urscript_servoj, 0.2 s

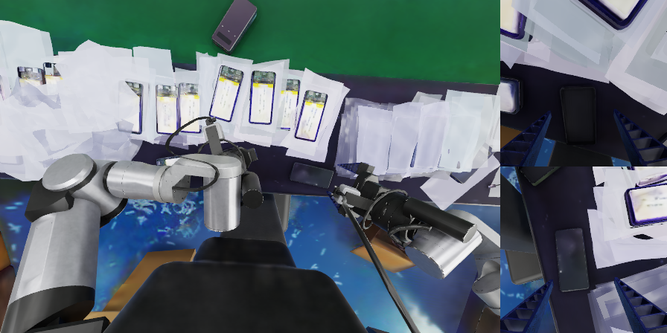R joints 29 -86 16 -136 -66 34 -131, 139 -250 105, 11 46 -88, 97 -26 -1, 84. L joints -40 29 -67 -123 36 105 -21, 188 59 77, 9 6 -99, 37 -93 -2, 84. Camera 311 2 716, -23 -1 -97, 6 -100 -1
servoj([0.5078, -1.5072, 0.2795, -2.3805, -1.1566, 0.6012, -2.2925]) # right
rq_move(48) # right
servoj([-0.7059, 0.5050, -1.1681, -2.1423, 0.6293, 1.8296, -0.3621]) # left
rq_move(48) # left

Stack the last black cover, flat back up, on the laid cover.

rq_move(47) # right
servoj([-0.7186, 0.5008, -1.2098, -2.1137, 0.6378, 1.7987, -0.4159]) # left
rq_move(49) # left
